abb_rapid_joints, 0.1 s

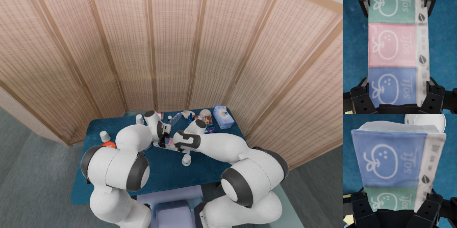R joints 16 -4 8 -150 34 153 52, 419 -42 160, 7 30 -95, -97 23 0, 65. L joints -22 2 4 -140 -28 140 63, 444 58 162, -7 -30 -95, -97 24 0, 65. Camera -81 59 1148, 63 -4 -78, -3 -100 3
T_ROB_R: MoveAbsJ [15.6,-3.9,8.4,-150.1,34.4,153.3,52.4], vmax, fine, tool0;
T_ROB_R: g_MoveTo 65.2;
T_ROB_L: MoveAbsJ [-22.0,1.9,3.9,-140.2,-28.4,139.8,63.2], vmax, fine, tool0;
T_ROB_L: g_MoveTo 65.3;

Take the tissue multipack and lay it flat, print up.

T_ROB_R: MoveAbsJ [15.6,-3.9,8.3,-150.0,34.4,153.1,52.4], vmax, fine, tool0;
T_ROB_R: g_MoveTo 25.2;
T_ROB_L: MoveAbsJ [-22.0,2.0,3.9,-139.9,-28.6,139.4,63.2], vmax, fine, tool0;
T_ROB_L: g_MoveTo 25.9;
